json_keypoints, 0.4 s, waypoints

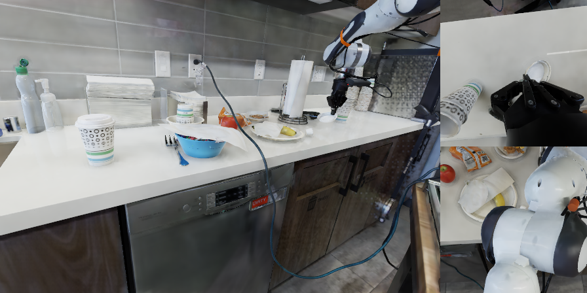R 477 -508 81, 0 0 -100, 42 91 0, 2. Camera 236 720 273, 58 -73 -36, -76 -64 7
{"arm": {"points": [476.4, -508.5, 200.8, 472.4, -518.1, 80.7, 481.6, -498.3, 80.8]}}

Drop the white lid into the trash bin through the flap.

{"arm": {"points": [375.0, -417.4, 201.5, 387.9, -405.9, 82.3, 395.1, -387.5, 86.6]}}
